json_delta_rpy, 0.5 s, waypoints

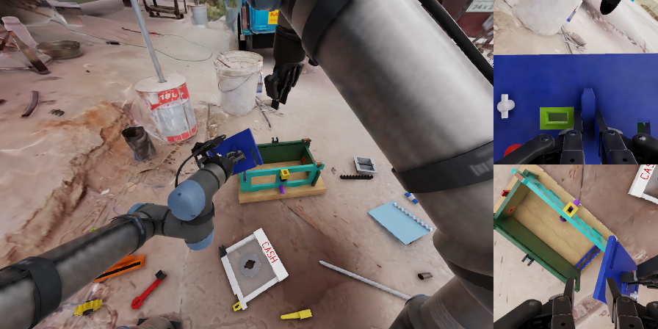R 549 -54 502, 7 6 -100, -78 62 -1, 31. L 538 82 304, 89 -23 -39, 0 -86 52, 13. Camera 94 4 750, 66 6 -75, 6 -100 -3

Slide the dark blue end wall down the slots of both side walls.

{"right": {"position": {"x": -29.5, "y": 54.7, "z": 37.0}, "rotation": {"roll": 1.7, "pitch": -2.3, "yaw": 7.0}, "grip": 0.37}, "left": {"position": {"x": -14.8, "y": -62.9, "z": 94.1}, "rotation": {"roll": 11.0, "pitch": -29.5, "yaw": -14.8}, "grip": 0.00}}
